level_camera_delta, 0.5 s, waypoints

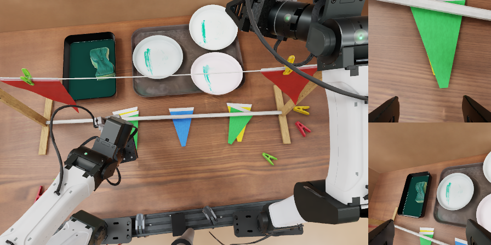R 114 417 373, -58 51 63, 78 56 27, 58. L -186 759 179, -4 92 39, 98 -4 21, 54. Camera 853, 0 95 32, 100 0 0

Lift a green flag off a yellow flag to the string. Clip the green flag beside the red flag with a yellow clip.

R658518513477547509501 L524504501486492501501
